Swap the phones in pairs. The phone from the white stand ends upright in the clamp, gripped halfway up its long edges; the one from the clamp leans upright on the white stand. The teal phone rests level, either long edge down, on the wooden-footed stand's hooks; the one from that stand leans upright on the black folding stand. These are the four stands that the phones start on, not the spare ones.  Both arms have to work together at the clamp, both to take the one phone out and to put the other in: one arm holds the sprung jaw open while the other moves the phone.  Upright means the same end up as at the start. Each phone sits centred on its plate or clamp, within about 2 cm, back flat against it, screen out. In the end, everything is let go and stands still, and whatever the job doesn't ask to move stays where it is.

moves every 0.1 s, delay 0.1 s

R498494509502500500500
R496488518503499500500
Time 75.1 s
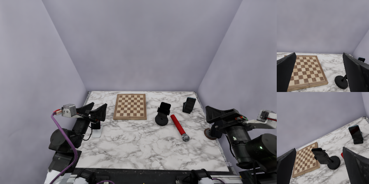C546 R582600323512495599587549492087 L449611344524469592588467465088

R499490536503500498500
R503493553501502496500
R513507557500504493500
R518520554498504489500
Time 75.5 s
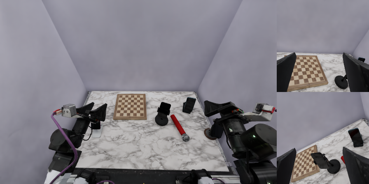C546 R584600335517497599587547487087 L449611344524469592588467465088

R529533537498505485500
R536533521500505483500
R541537515501504481500
R541538514501502481500
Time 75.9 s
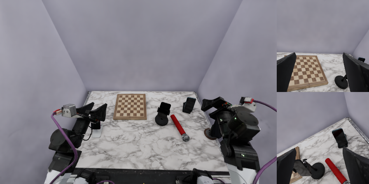C546 R598618344529505596589536472087 L449611344524469592588467465088

R540542518500499481500
R541545520500497482500
R542547517500495482500
R542547515501494482500
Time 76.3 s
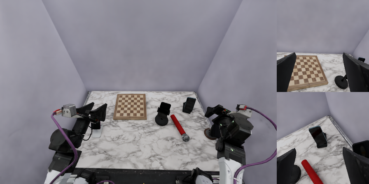C546 R612636347534509594590525465087 L449611344524469592588467465088

R541545509502493481500
R539542506503492479500
R539540500503493478500
R538539497502493478500
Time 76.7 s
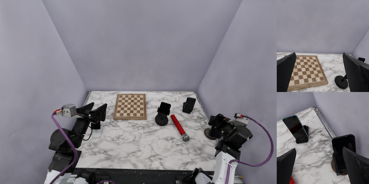C546 R629662347536513592592514462087 L449611344524469592588467465088

R533534497502494480500
R530530499502495481500
R519518508503495484500
R512508516504495486500
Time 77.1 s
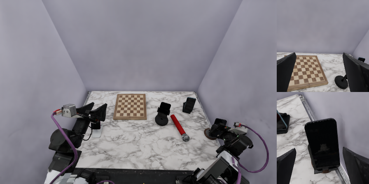C546 R640681344536517592592507462087 L449611344524469592588467465088

R506497520504495488500
R504493521504496490500
R502491516504497492500
R504490511503498494500
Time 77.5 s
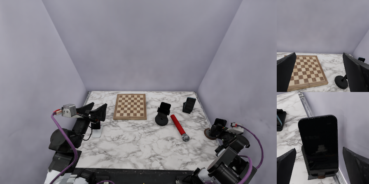C546 R641685348533516593594504466087 L449611344524469592588467465088

R505487508503499494500
R505486507503499494500
R505486507503500494500
R505486507503500494500
R505486506503500494500
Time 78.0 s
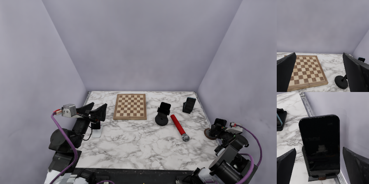C546 R641686349533516593594504466087 L449611344524469592588467465088

R504486506503499494500
R504487506503499495500
R503491504502499496500
R501496502
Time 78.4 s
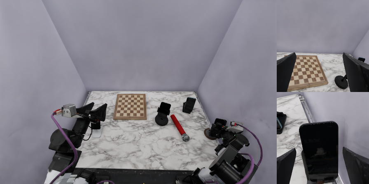C546 R642683350533512593594501466087 L449611344524469592588467465088

hold
hold
hold
hold
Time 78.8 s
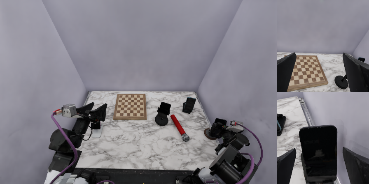C546 R643682350533511594594500466087 L449611344524469592588467465088

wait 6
R501502499500499501500
R502502498500497501500
R503503500500494500500
R503501503500492500500
R503499506501493499500
R500497508501495499500
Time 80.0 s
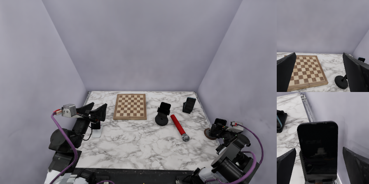C546 R643685351529513595595501470087 L449611344524469592588467465088

R499497505501496498500
R500495503501498498500
R500494502501498498500
R500494502
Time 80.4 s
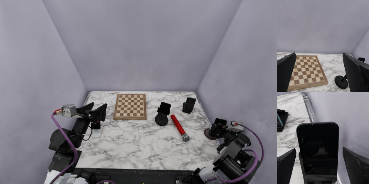C546 R643685352528513595596502472087 L449611344524469592588467465088

R500494502
R500494502
R500495502
R500497501
hold
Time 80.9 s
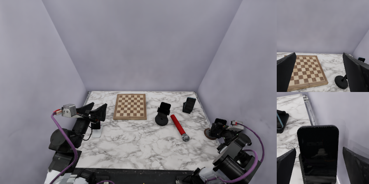C546 R643684352526512596596501473087 L449611344524469592588467465088

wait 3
R499500502
R498500505
R499501509
R500502511
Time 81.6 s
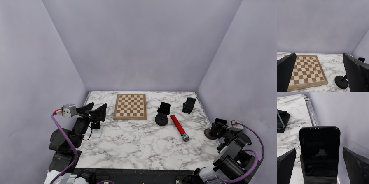C546 R643684353525512596597500475087 L449611344524469592588467465088

R503504509
R504506506500502501500
R503504504
R503502502
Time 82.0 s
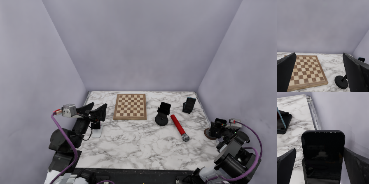C546 R642685355524512596597500476087 L449611344524469592588467465088

R503500502
R503501501
R503501501501502501469
R502502501500502501469
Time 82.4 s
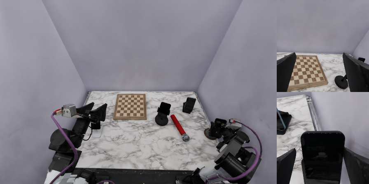C546 R643684356524512596597500476083 L449611344524469592588467465088

R501502500500501501478
R499502500500500501486
R499502500500500501486
R499502500500500501486
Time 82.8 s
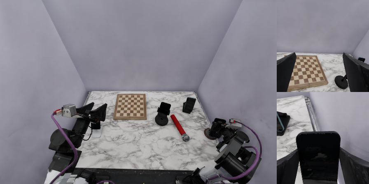C546 R643684356525511596597500475071 L449611344524469592588467465088

R498501499499500502490
R497500499498500503490
R497495500498500503490
R497491502497500504490
R496484504497500504490
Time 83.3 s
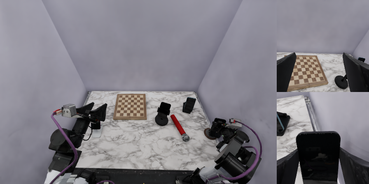C546 R643684356526513596597501474071 L449611344524469592588467465088

R497478507498501503490
R491470506
R485465505500501500490
R475471499498500501490
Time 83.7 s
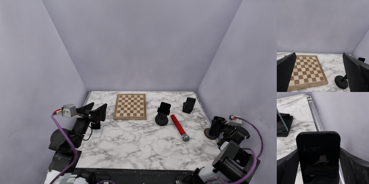C546 R640680359525517595596505474071 L449611344524469592588467465088

R468478494496500502490
R464490490493499503490
R462500486489498504490
R457510481485497505490
